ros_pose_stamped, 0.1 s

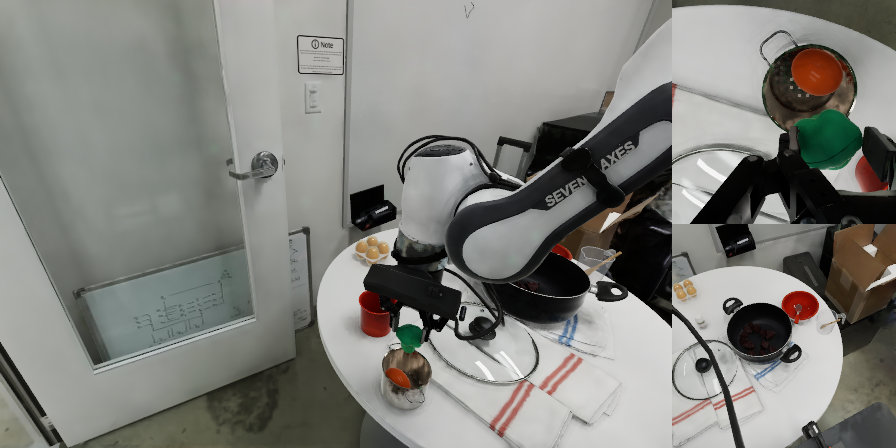R 610 341 143, 0 0 -100, 91 43 1, 47. Camera 328 713 595, 72 -51 -46, -57 -82 2
pose: {position: {x: 0.6105, y: 0.3409, z: 0.1432}, orientation: {x: 0.536, y: 0.844, z: 0.003, w: 0.001}}
gripper: {position: 0.0471}

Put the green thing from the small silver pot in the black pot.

pose: {position: {x: 0.6048, y: 0.3012, z: 0.1689}, orientation: {x: 0.537, y: 0.844, z: -0.001, w: -0.001}}
gripper: {position: 0.0070}
